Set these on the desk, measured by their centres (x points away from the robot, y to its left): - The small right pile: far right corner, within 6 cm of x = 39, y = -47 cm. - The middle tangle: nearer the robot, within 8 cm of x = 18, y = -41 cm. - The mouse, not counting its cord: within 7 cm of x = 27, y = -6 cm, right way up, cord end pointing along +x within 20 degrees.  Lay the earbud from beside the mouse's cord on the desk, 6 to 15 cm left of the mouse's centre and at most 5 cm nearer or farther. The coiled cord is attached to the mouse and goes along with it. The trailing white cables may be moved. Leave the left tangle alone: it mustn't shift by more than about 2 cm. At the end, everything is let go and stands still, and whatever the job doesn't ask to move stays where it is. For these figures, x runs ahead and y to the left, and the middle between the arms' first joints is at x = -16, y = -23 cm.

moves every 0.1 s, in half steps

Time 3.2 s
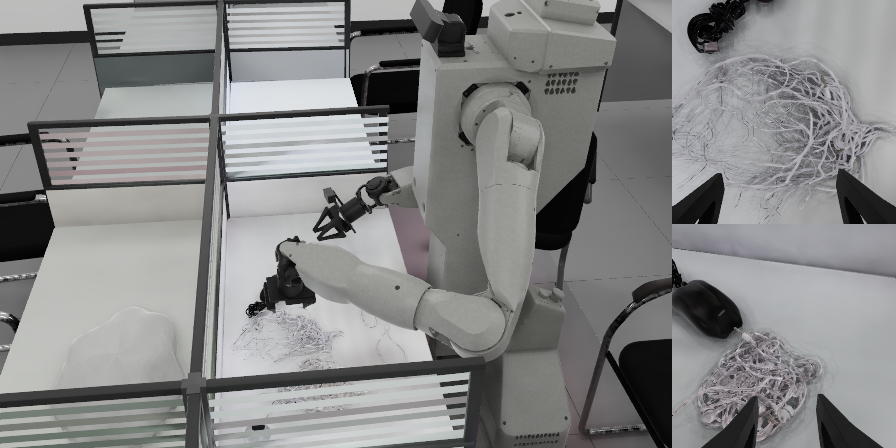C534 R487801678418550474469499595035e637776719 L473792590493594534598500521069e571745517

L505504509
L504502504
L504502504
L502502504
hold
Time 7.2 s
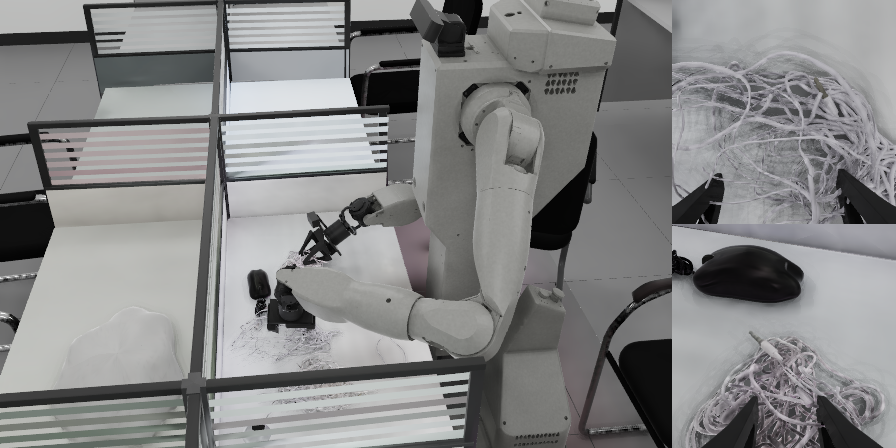C534 R476814667421552469463500593035e623783715 L474813594499594535600500503068e569752523

R462502540500512500500 L502502498498502500495
R449502553500516500500 L502502498498500498491
R442500561502518500500 L502504498500500498491
R444496557502518500500 L502504498500500500491
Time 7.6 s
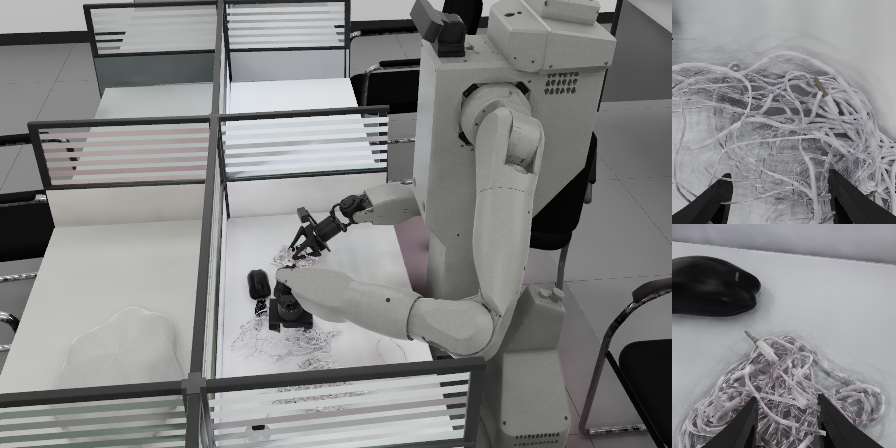C534 R468815675419553476472501596036e618785712 L473813594499594535600500502057e569752523

R444496557502518502500 L504504498500500498491
R444496555500518502500e458514496 L504504498498500498491
R444496555500518502500e456514500 L504504498500500498491
R444494559502516502500 L504504498500500498491
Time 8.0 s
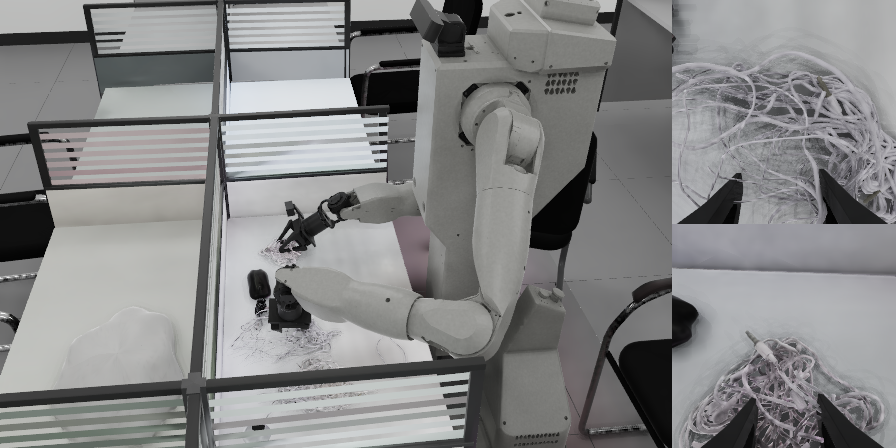C534 R458815685416553484483502598036e611787710 L473813594499594535600501502044e569752523

R444494563504518500500 L504504498500500498491
R446494559502518500500 L506472499500500498491
R447496551500516502500 L506444499500500498491
R465496531500510502500e469506509 L500446500500500502491
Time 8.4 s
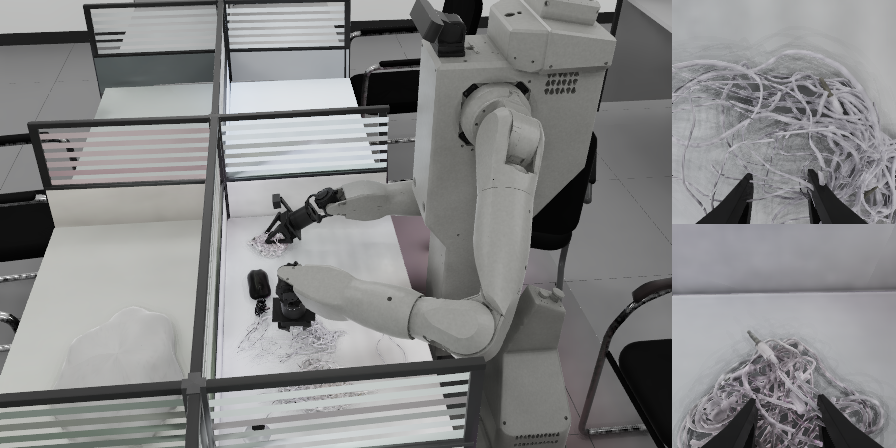C534 R449815695415553494493501600036e603789708 L477811594502594534600497502033e569750522

R471494529502510502500e472506515 L486430501503500506491
R470494535502510502500 L482414502503500506495
R464494539502510502500 L484402502504500504495
R473496531502508502500 L482422500503500506495
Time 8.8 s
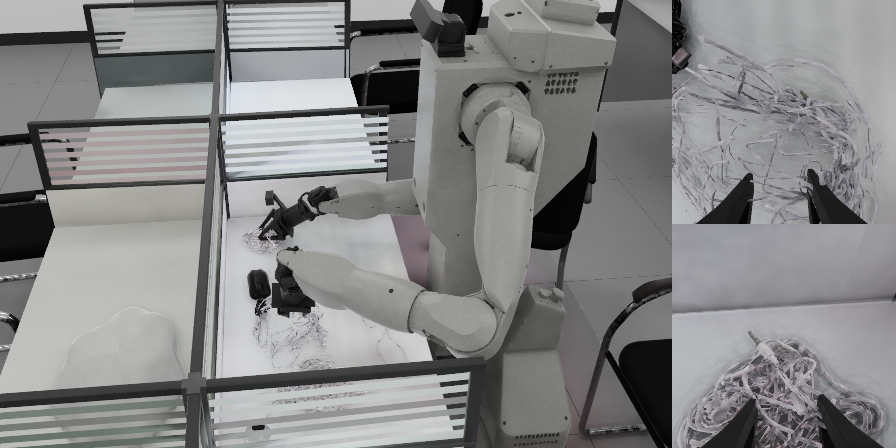C534 R444815700415553499499500600036e599790709 L476799594502594535600497503032e568747519

R492446519 L485408505505502507505
R505398509e498500518 L493386511506502505500
R505382509499502512500e506498525 L497404528506504505500
R501384510500500522500 L490434539503506508500
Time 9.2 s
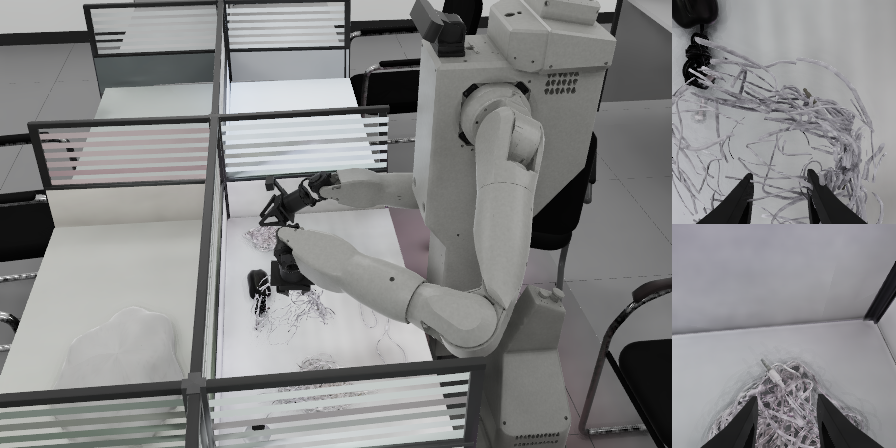C534 R445801702415553500500500600036e599790711 L476784597502593537600498501032e566743518

R505400511500498522500 L499460546503508506500
R507436507500498516500 L506476541504508502500
R505432507500500518500 L504474541504508504500
R507416507500500522500 L500476542501506506500
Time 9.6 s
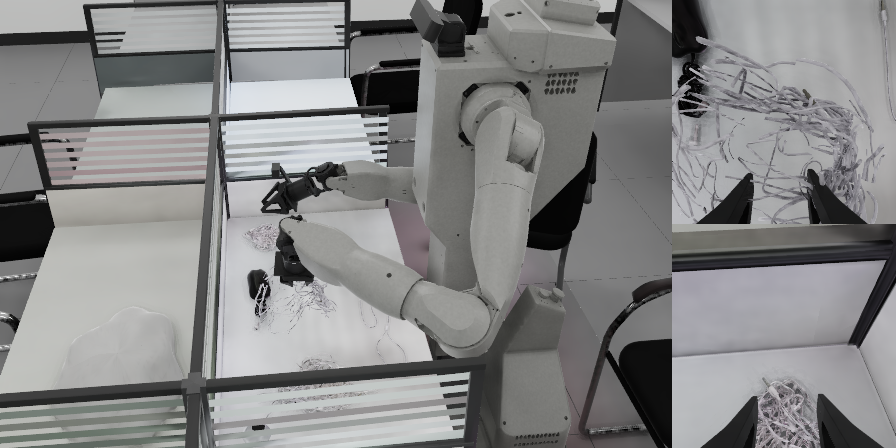C534 R448791702411545500500500600036e601789714 L479784604504593537600497497032e563744519

R511402507497498526500 L501476546501508506500e475496508
R507422507500498520500e510496523 L498476538504506504500e478492504
R507428511500498518500 L498476536504506504500
R507418511500498522500 L494474538503506506500
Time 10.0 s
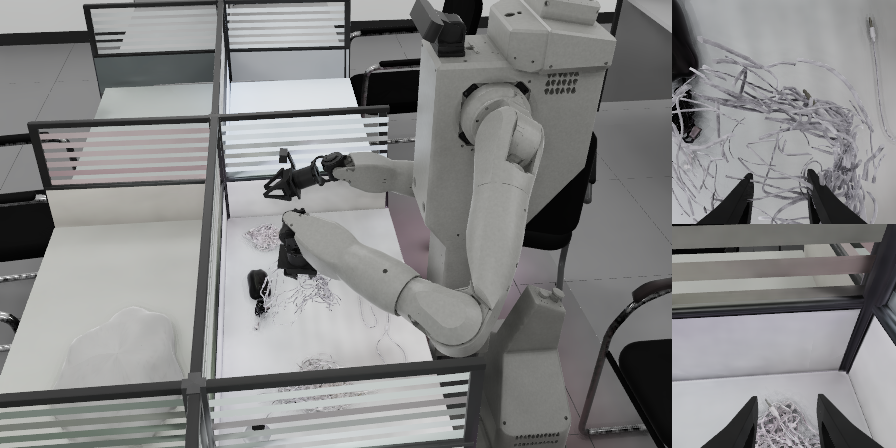C534 R450779703407535498498500600036e604789717 L481784611506593537600496493032e560745521

R511406509500498524500 L499476548503508506500
R510424505500500520500 L500478540504506504500
R509424507500500520500 L500478538504506504500
R511416507498498522500 L502480540504508504500
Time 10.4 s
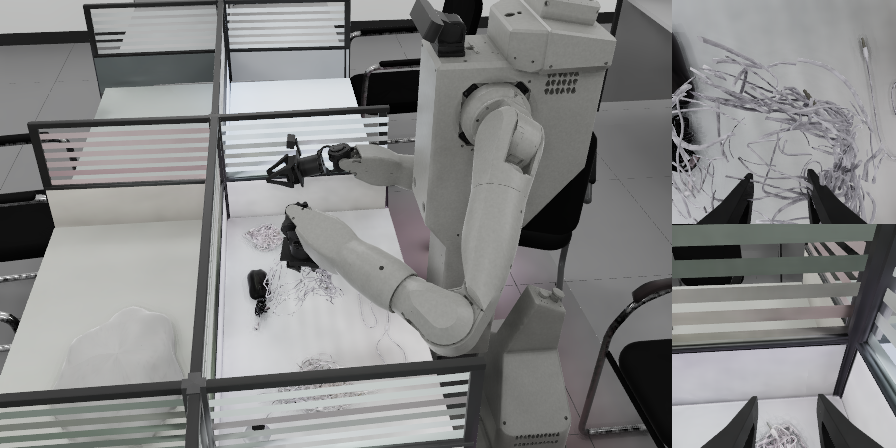C534 R452767704403525497497500600036e607788719 L483784618508592538599496488032e557747524

R513406509500498524500 L501478546503508506500e471496511
R509422507500498520500 L498476540503506506500e473492505
R512424505500498520500 L498474536504506504500
R513414507500498522500 L496474540503506506500
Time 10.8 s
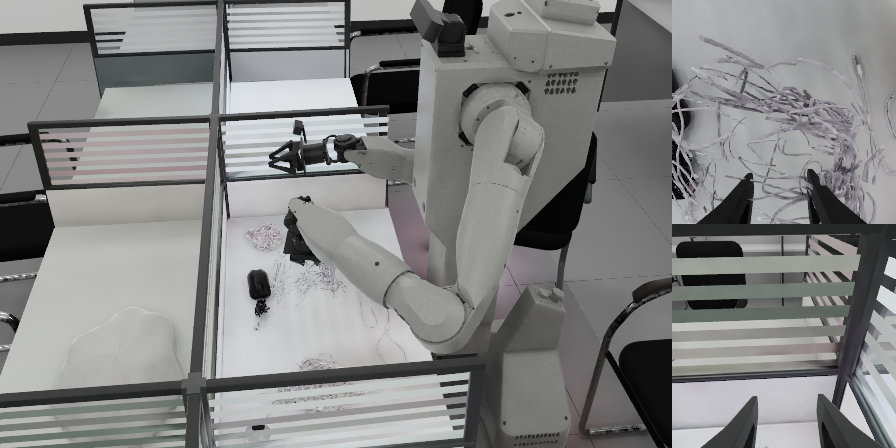C534 R454755705401515496496500600036e608788720 L485784625509592538599497485032e554747526

R515406508500498524500 L501476548503508506500
R512420505500498522500 L504480541504508504500
R506454503499498514500 L507480549504508502500
R504474500499500508500 L508480563504510504500
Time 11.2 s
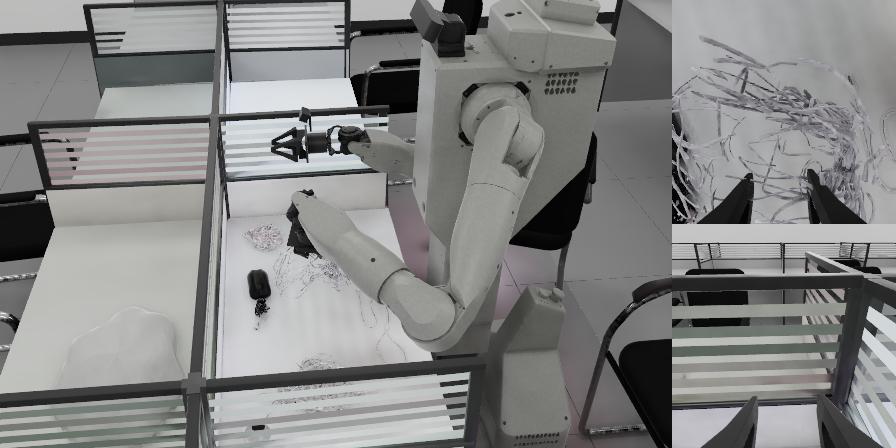C534 R456745706400506496496500600036e608787722 L488784633511592538598496480032e550749530

R502482502 L509476575506512505500e454504534
R502480502 L514474582506514505500e450504537
R502480502 L510474577506514505500
R502480500 L504472577505512507500
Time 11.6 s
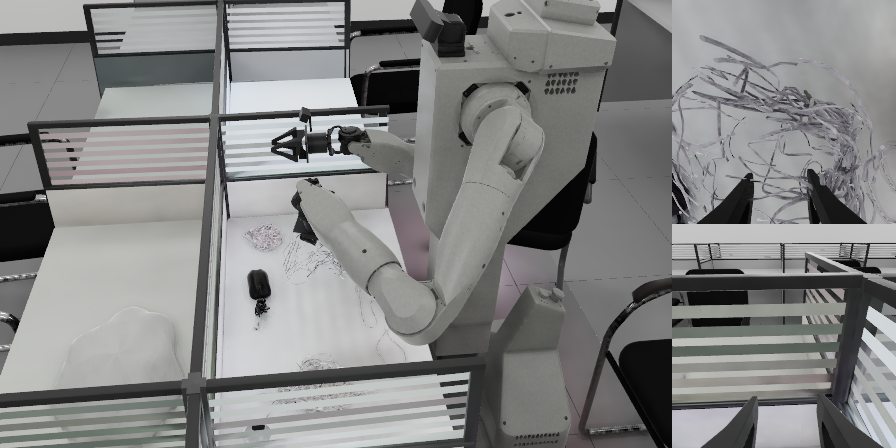C534 R456745706400505496496500600036e608787722 L492784647515591538596497471032e543752537

R500486500 L508478577504512504500
R500490500 L510486577504514504500
R500494500 L508490577504514504500
R500496500 L506494577501514506500e453500550
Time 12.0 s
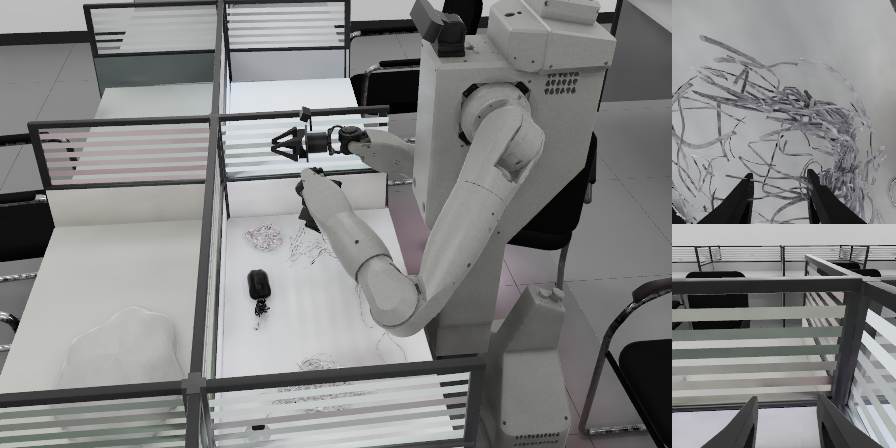C534 R456744706400505496496500600036e608787722 L496785661518591537593497463032e536755547

L505498575499514506500e451496551
L499498572499514508500
L497502572501512508500
L499508572499514506500
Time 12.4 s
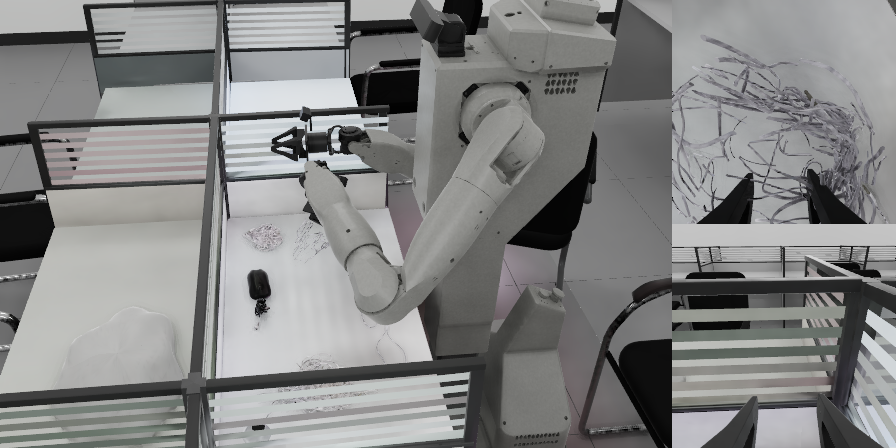C534 R456744706400504496496500600036e608787722 L499790674520593532589497455032e529756558

L503514571499514506500
L501514572499514506500
L500522562501512506500
L494530556501510506500
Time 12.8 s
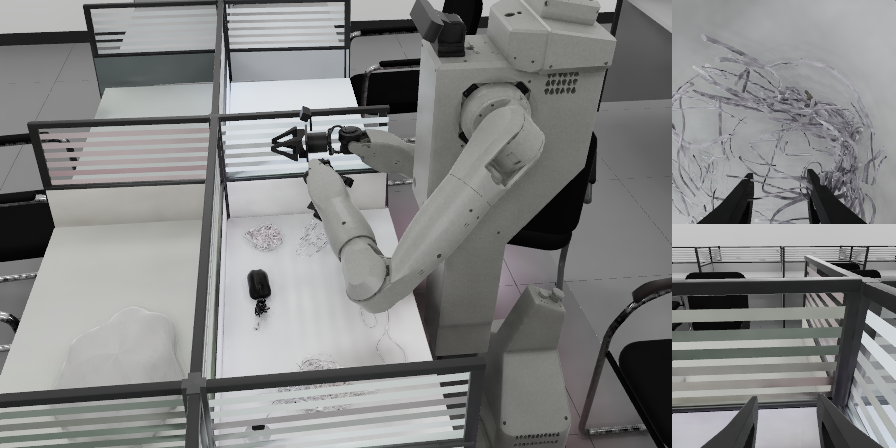C534 R456744706400504496496500600036e608787722 L501798686521594528585497447032e525759568

L494536538502506504500e493506531
L494536521
L495528512
L493510509
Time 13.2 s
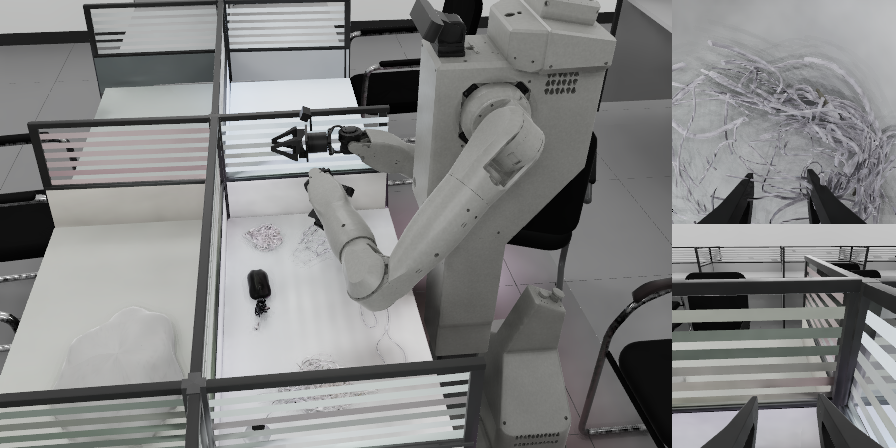C534 R456744706400504496496500600036e608787722 L502808689521594527584497446032e526761572

L491504507
L491504509
L491504507
L491504505
